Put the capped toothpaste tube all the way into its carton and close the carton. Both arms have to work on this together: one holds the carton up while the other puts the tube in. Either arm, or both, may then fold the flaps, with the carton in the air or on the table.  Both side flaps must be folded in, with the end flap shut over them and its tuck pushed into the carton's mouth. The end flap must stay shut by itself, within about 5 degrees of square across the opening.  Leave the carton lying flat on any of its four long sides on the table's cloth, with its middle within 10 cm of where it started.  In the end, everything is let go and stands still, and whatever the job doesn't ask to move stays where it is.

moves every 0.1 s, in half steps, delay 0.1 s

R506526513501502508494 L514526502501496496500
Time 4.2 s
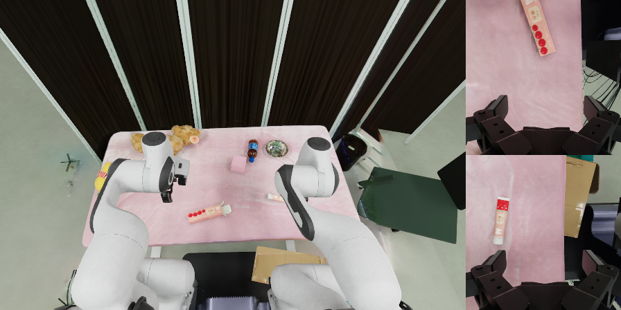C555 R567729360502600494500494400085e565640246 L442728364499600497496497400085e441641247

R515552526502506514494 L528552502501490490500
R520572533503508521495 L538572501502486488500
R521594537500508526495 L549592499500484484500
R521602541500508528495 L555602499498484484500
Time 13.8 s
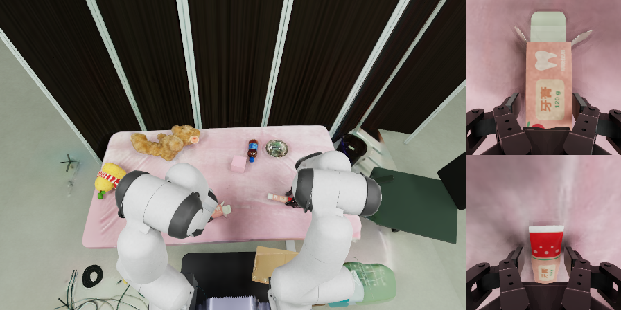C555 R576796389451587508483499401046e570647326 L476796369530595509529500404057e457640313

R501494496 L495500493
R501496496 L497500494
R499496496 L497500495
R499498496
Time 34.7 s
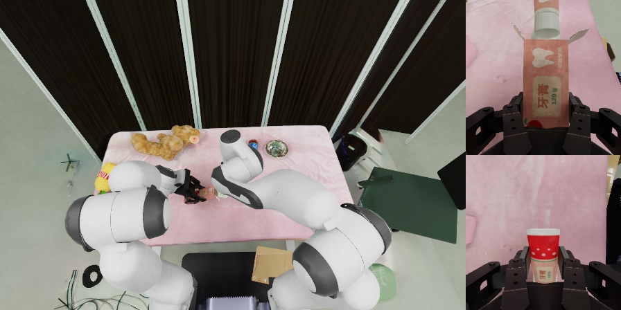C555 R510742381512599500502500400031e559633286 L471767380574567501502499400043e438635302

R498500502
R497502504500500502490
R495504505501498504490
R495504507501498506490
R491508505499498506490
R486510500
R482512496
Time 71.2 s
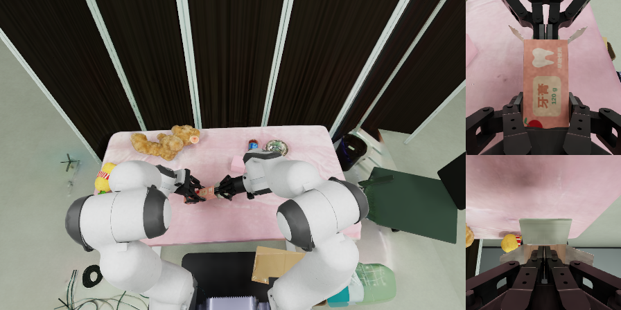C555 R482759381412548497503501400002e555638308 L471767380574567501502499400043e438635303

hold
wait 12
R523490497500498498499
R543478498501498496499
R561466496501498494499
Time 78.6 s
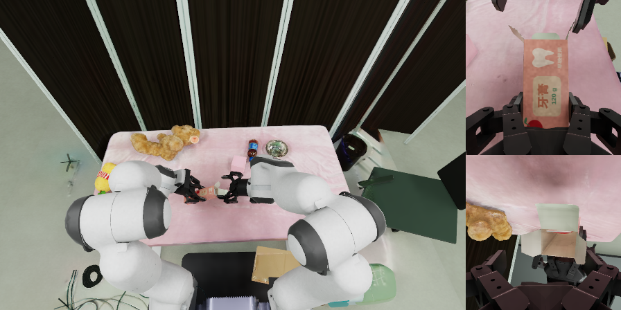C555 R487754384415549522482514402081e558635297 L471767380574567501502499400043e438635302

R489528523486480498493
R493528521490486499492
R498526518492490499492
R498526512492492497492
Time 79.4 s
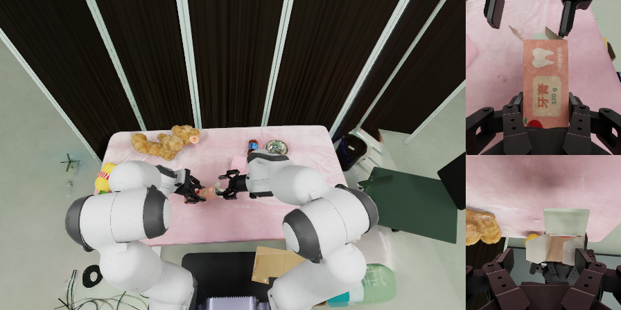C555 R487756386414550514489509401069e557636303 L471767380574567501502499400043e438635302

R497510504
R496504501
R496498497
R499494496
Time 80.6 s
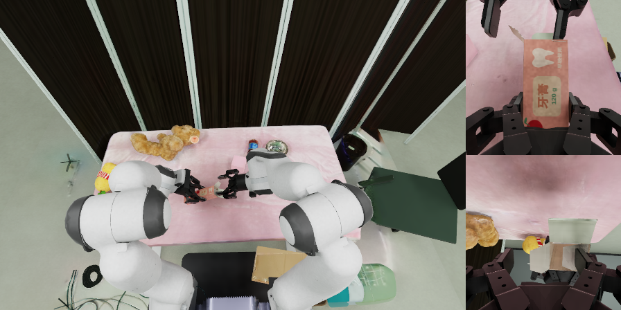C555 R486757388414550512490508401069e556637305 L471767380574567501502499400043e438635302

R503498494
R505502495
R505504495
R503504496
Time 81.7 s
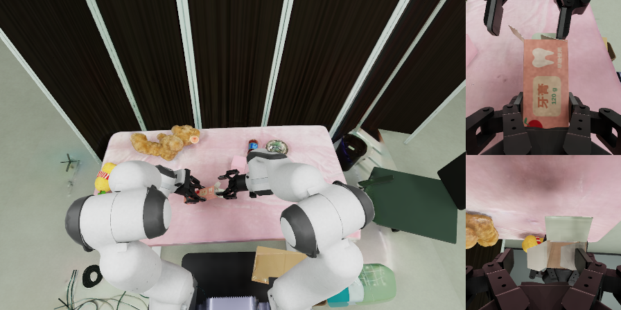C555 R486757386414550512490508401069e556637304 L471767380574567501502499400043e438635302

R505498478500500500491
R504498482500500500492
R502498482502500500488
R500498484502498500488
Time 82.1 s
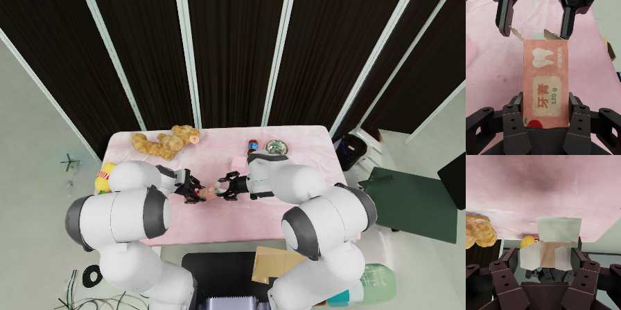C555 R487757384414550512490507401059e557636303 L471767380574567501502499400043e438635302

R500498486502498500488
R498498486502498500487
R497498481502498500487
R496500485502498500489
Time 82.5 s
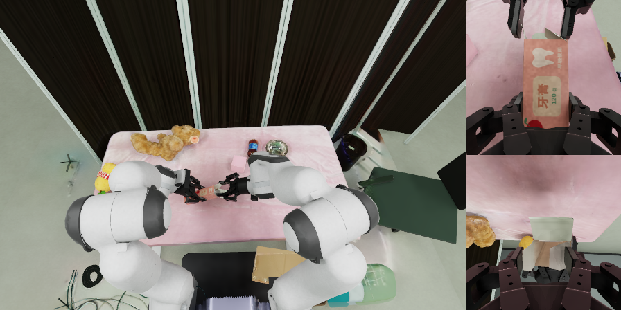C555 R487757382414550511491507401036e557636301 L471767380574567501502499400043e438635302

R497498490502498500484
R497498495502500500485
R498498498502500500485
hold
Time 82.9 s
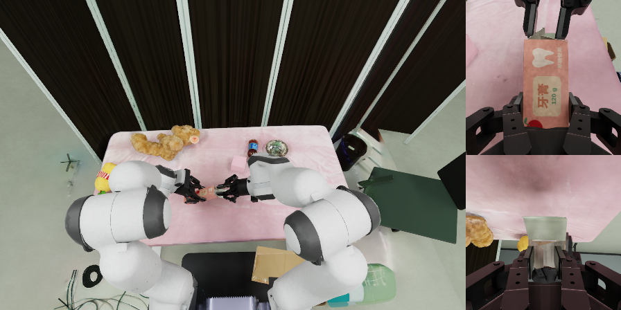C555 R487757381414550511491507401020e558636301 L471767380574567501502499400043e438635302

hold
hold
hold
hold
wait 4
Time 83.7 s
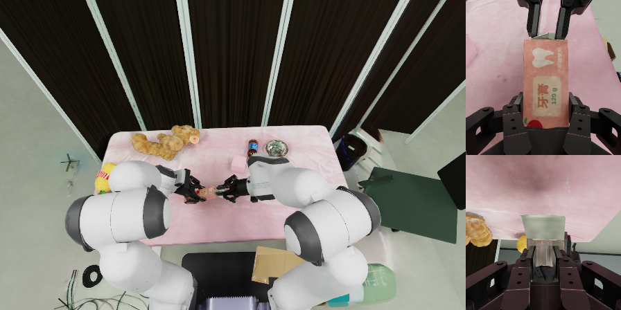C555 R487757380414550511492507401020e558636300 L471767380574567501502499400043e438635302

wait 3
R496502501496494499500
R494504503492488501500
R490506503488480500500
R487508504484474500500
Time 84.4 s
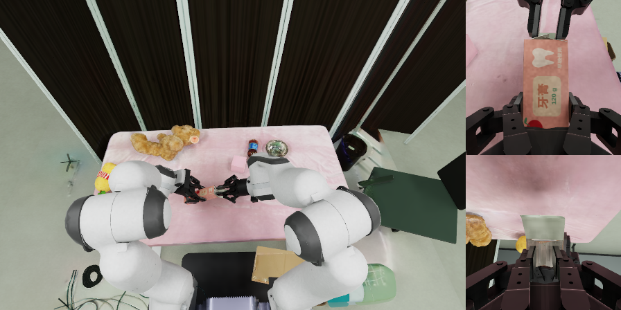C555 R487756380414551507496507400020e558636301 L471768380574567501502500400043e438635302

R491510509484480500500
R492514511486486500500
R497520510488490500500
R499520508490492501500
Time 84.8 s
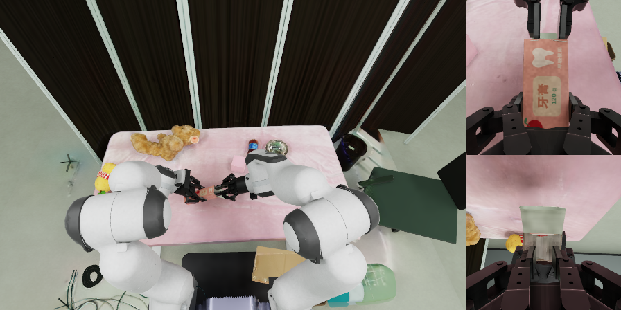C555 R485755380414551502501505400020e557636302 L471767380574567501502500400043e438635302

R501518508490494501500
R501518508490494499500
R501518508492494499500
R501518508494496499500
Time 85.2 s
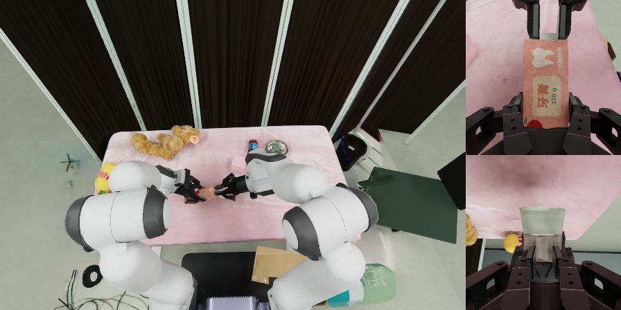C555 R486757380414551498503502400020e557637305 L471768380574567502502500400043e438635302

R499514506
R500506502
hold
R500490498
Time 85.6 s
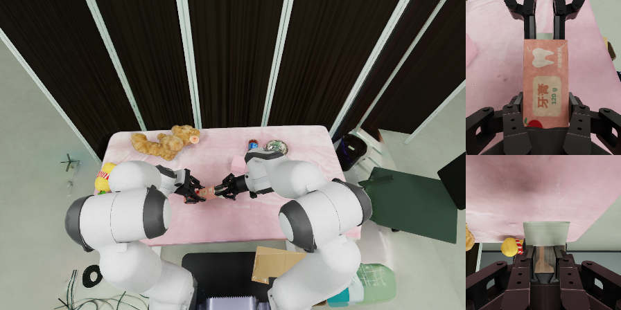C555 R485759381414551496504500400020e556638307 L471768380574567502502500400043e438635302

R500488498
R500488498
R500488498
R500488498
R500490498
R500490498
R501492496
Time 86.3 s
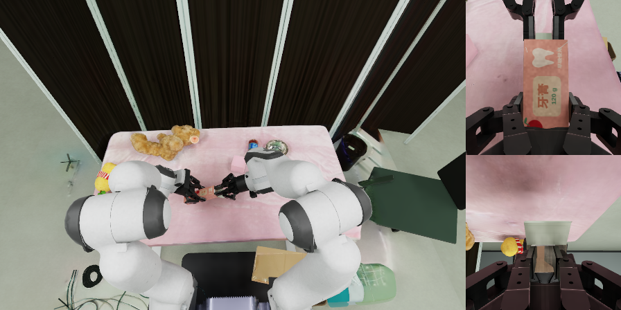C555 R485758381414551497504500400020e556638307 L471767380574567502502500400043e438635302

R501496496
R501500494
R501502494
R501502494
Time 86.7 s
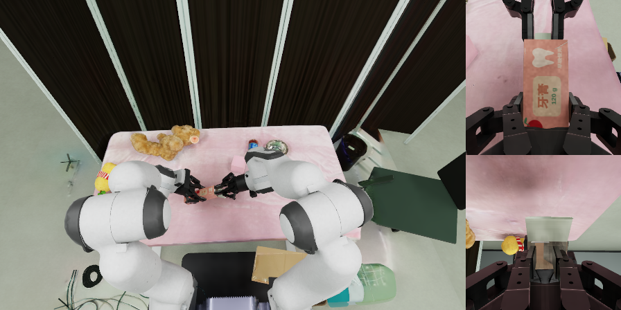C555 R485757381414550497504501400020e556637306 L471767380574567502502500400043e438635302

R501504496
R501504496
R501504496
hold
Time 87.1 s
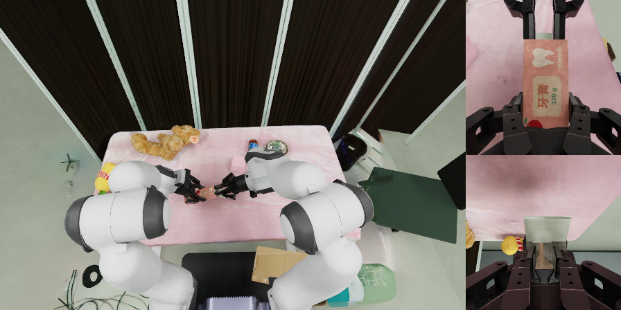C555 R485757381414550497504501400020e556637306 L471767380574567501502500400043e438635302

hold
hold
R500500502
R502500500
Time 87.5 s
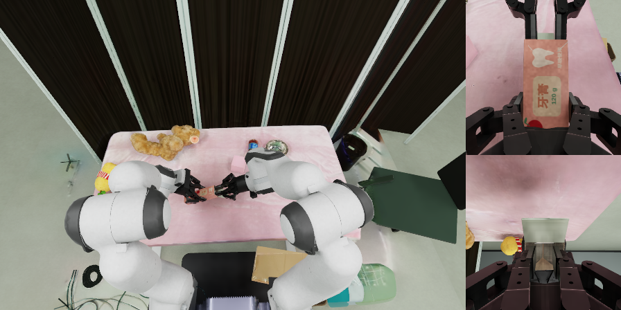C555 R486758381414550497504500400020e556637306 L471767380574567501502500400043e438635302

R502500500500500500491
R504498501500500500491
R502498500500500500483
R502498500500500500491
R502498502500500500492
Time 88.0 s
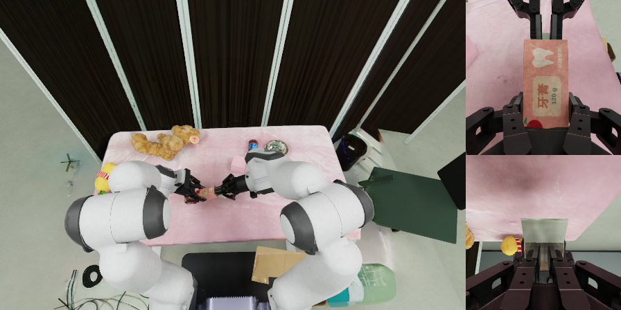C555 R486758380414550497504500400003e556637306 L471767380574567501502500400043e438635302

hold
hold
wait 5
R502500500538478499498
R502500500579456501498
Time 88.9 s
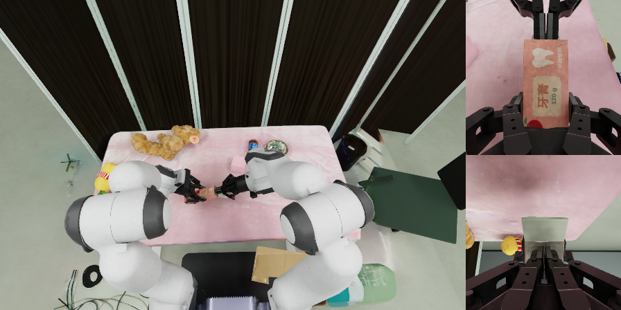C555 R486757381414551497506503400002e556637306 L471767380574567501502499400043e438635302

R502500500611436503498
R502502500625428503498
R502504498631424504498
R500504498633422504498
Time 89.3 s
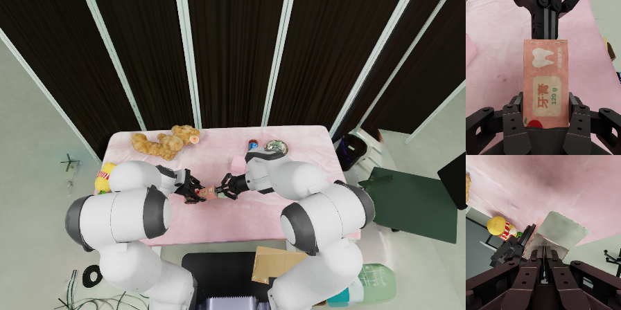C555 R486757381414551498538562432002e557637305 L471768380574567501503499400043e438635302

R500504498633422504498
R499504496633422502498
R499504496594444503498
R499504496556466502498
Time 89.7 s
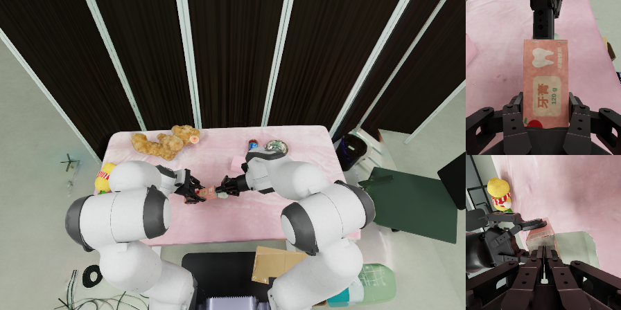C555 R486757381414551498551586492002e557637305 L471768380574567501503499400043e438635302

R499504496526484500498
R499504496514492500498
R499504496508494499498
R498504498506496501498
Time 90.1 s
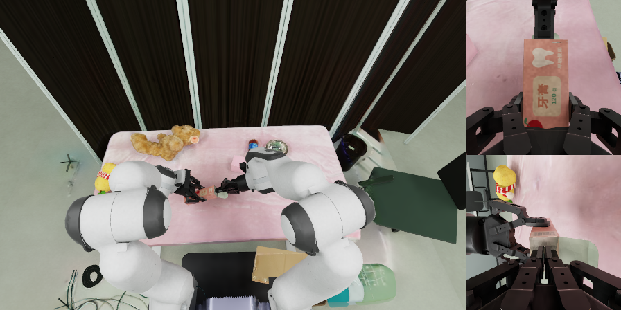C555 R486757381414551498551586500002e557637305 L471768380574567501503499400043e438635302

R500504498
R500504498
hold
hold
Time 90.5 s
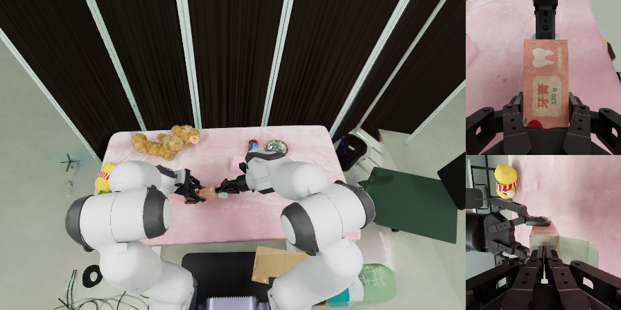C555 R486758380414551498551586502002e557637305 L471768380574567501503499400043e438635302

hold
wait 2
R504502503500500484498
R510504501500500468498
R512504502500500470498
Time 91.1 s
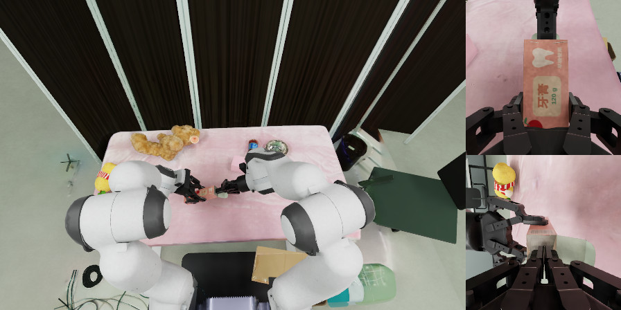C555 R488759380418557497557582503002e557637304 L471768380574567501502499400043e438635302

R506496501499502480498
R508502503499502490514
R512508500497502495509
R512514498497502495518
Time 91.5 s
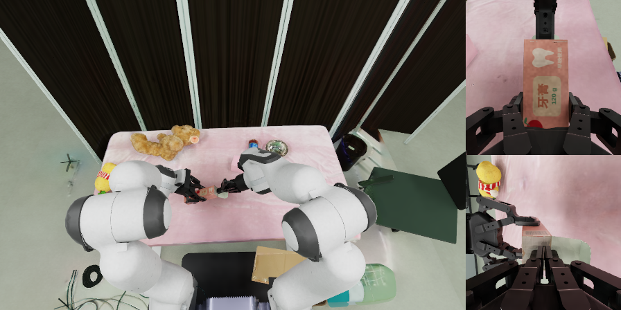C555 R488759381421561498561579504014e557636303 L471767380574567501502499400043e438635303

R512516498496502497506
R512520500497502504518
R510520503497500510509
R507524505498500516518
